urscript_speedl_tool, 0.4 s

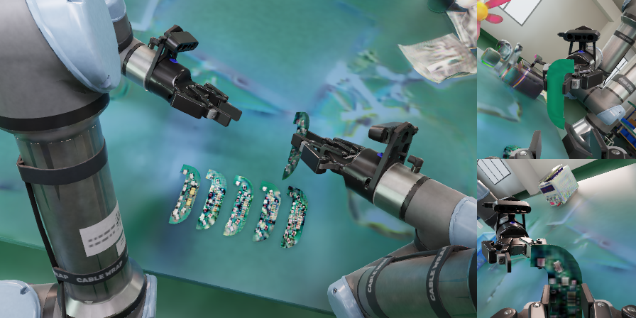R 147 678 379, -65 38 66, 74 52 43, 33. L 16 694 432, 84 2 -54, -40 -65 -65, 50. Camera 861, 4 89 45, 100 -4 0

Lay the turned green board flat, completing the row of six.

speedl(in_tool([-0.115, 0.084, -0.019, -0.68, -0.64, 0.33]), a=5) # right
rq_move(204) # right
speedl(in_tool([-0.067, 0.029, -0.069, 1.01, -0.30, -0.62]), a=5) # left
rq_move(108) # left
